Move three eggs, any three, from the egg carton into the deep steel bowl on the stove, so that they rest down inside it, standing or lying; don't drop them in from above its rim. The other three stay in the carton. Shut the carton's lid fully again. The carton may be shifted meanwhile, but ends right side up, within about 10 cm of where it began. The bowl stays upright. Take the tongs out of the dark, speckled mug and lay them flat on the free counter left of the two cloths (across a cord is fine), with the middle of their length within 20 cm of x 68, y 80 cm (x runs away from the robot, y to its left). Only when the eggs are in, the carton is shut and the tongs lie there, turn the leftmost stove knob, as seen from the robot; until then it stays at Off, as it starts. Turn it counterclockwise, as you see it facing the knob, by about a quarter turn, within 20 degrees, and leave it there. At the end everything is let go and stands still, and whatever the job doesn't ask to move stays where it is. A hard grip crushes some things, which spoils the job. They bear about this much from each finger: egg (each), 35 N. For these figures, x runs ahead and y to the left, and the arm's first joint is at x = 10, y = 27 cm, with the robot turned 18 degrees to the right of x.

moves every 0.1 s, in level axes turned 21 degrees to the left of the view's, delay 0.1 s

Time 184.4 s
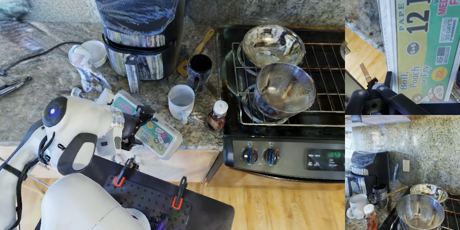C520 R402584331554584504576449541089e282529245

Re500489499
R499498499e499485500
R499497499e500487499
R497494498
R496492498
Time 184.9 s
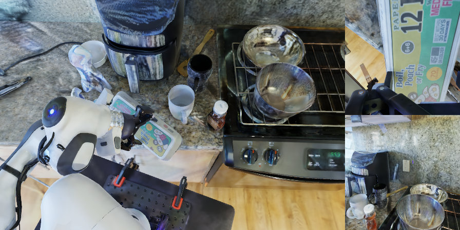C520 R402584331554584504576449541089e282530244

R494489498e506525487
R494486499e509535486
R496487499e507525490
R498490498e504514494
R500492498e501503498
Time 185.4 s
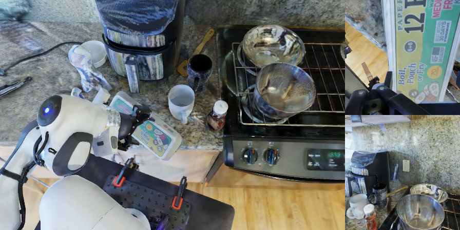C520 R400582331554584504575450543089e284539241

R501494497e499496500
R502495497e498493501
R501495498e498492501
R501495498e498491501
R501496498e498491501
